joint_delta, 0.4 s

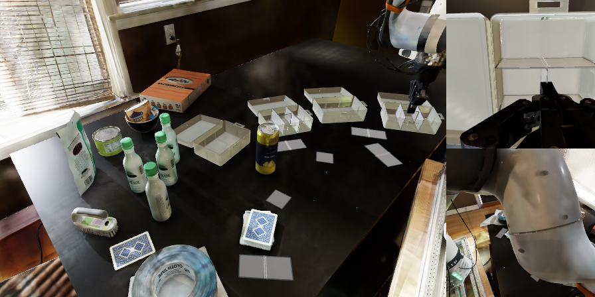R joints -30 48 -39 -113 48 144 -118, 193 -560 57, -3 -2 -100, -31 95 -1, 1. Camera 195 495 546, 49 -63 -60, -80 -60 -3

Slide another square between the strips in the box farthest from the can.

R505501498497499504503527
